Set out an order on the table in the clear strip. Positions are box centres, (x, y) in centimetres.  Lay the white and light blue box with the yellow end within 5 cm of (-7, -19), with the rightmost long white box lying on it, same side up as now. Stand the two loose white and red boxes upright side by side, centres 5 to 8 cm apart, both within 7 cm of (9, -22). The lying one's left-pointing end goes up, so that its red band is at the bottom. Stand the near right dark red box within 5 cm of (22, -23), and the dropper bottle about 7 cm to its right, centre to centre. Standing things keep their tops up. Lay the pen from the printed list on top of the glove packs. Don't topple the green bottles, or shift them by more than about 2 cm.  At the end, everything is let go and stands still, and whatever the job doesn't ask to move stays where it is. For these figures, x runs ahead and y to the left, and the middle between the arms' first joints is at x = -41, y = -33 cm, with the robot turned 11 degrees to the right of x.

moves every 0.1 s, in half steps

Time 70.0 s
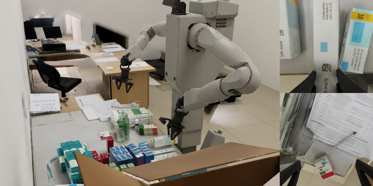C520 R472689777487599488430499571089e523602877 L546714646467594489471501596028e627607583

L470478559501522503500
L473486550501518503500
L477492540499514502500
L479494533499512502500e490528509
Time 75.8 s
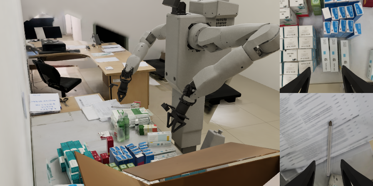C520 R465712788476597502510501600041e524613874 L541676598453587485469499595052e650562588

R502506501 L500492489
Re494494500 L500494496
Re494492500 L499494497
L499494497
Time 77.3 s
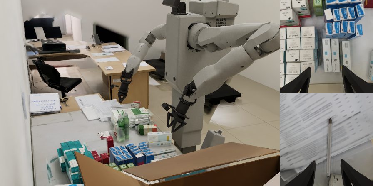C520 R466714788477597502510501599040e524613874 L541676597453587485468500595052e651561588

R494538504500500500495
R496532505500500500492
R502528494498500499493
R500526494498500499495
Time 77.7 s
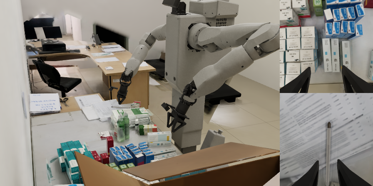C520 R464719789476597502511501599029e524616873 L541676597453587485468500595052e651561588

R500522500
R501522498
R501518496
R502520494
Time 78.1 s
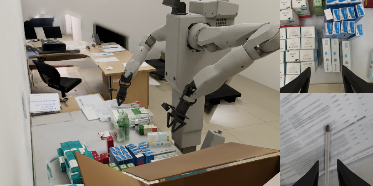C520 R463722790475597502512501599029e524618872 L541676597453587485468500595052e651561588

R504514495e491502495
R502512494e489500496
R497510497
R481504495
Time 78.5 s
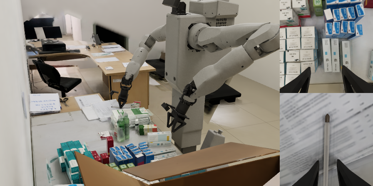C520 R466726789478598502511500599029e523619871 L541676597453587485468500595052e651561588

R490510498
R500508496500498500495
R500504494500498500495
R500500496500500500492
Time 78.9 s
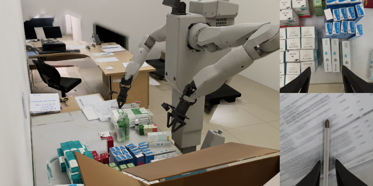C520 R464727789476597502511501599023e523620871 L541676597453587485468500595052e651561588

R501500498500500500492
R501502498500500500492
R503502499500500500493
R500500500500500500494
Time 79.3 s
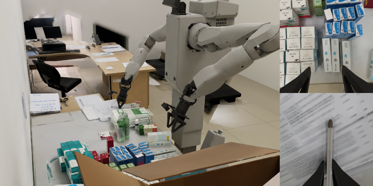C520 R464727789476597501510502599011e523620871 L541676597453587485468500595052e651561588

R500500500500500500495
R500500500500500500495
R500500500500500500495
R500500500500500500495
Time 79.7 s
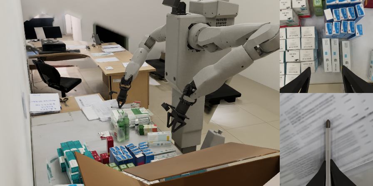C520 R464727789476597501510502599007e523620871 L541676597453587485468500595052e651561588

R500500500500500500495
R499500502500500500506
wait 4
R501484498
R500468496
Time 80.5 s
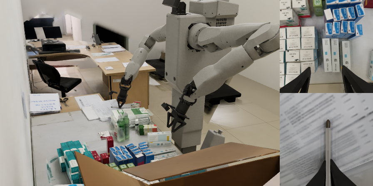C520 R464727789476597501510501599007e523620871 L541676597453587485468500595052e651561588

R502462488500496500500
R498460478500492500500
R498462452498484499500
R500462430497478501500
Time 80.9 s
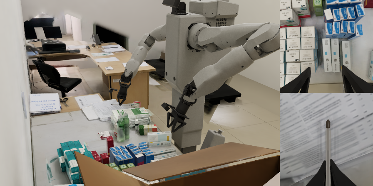C520 R464720787477597502505500600007e522618871 L541676597453587485468500595052e651561588

R499472438497482501500
R508476433496478500500
R514476433498472499500
R514478439498476499500e477510481
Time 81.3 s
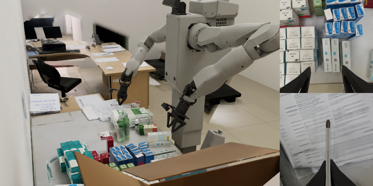C520 R465715775477597498490500599007e520622868 L541676597453587485468500595052e651561588

R518474434497474501500e475508482
R519468430497468501500
R509470446497476503500
R516474444497476501500
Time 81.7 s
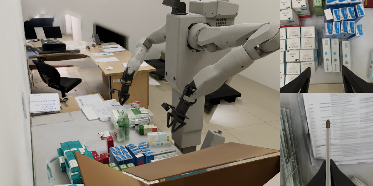C520 R469711763478597492470501595007e516624865 L541676597453587485468500595052e651561588

R528476440500468500500
R525482454498476499500
R517474442495476502500
R520474439497470501500
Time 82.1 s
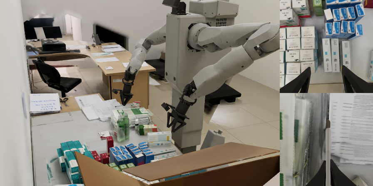C520 R474708755480597489454500589007e513626861 L541676597453587485468500595052e651561588

R516480451498476499500
R523482438496476499500e470508472
R526482435497468501500e461506467
R516480446497474501500
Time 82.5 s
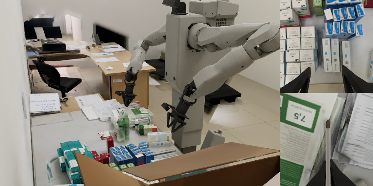C520 R479707747483598488440500580007e509628858 L541676597453587485468500595052e651561588

R511470436495474502500
R519478437497472501500
R523486449498476499500e457494467
R525490450498480499500e453486466
